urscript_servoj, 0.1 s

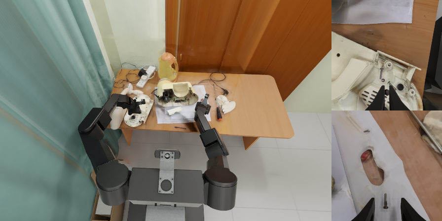R joints -42 11 33 -53 -32 -39 40, 655 -254 43, 67 -26 -70, -36 -93 1, 29. L joints 65 -35 -71 51 52 -63 -40, 543 210 101, 9 -46 -88, -98 -18 0, 5. Camera -139 -5 1194, 54 3 -84, 4 -100 0
servoj([-0.7380, 0.2007, 0.5817, -0.9189, -0.5502, -0.6815, 0.7060]) # right
rq_move(182) # right
servoj([1.1344, -0.6024, -1.2458, 0.8895, 0.9050, -1.1022, -0.6936]) # left
rq_move(243) # left

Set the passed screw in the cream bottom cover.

servoj([-0.7343, 0.1862, 0.5752, -0.8889, -0.5619, -0.6714, 0.6835]) # right
rq_move(179) # right
rq_move(254) # left
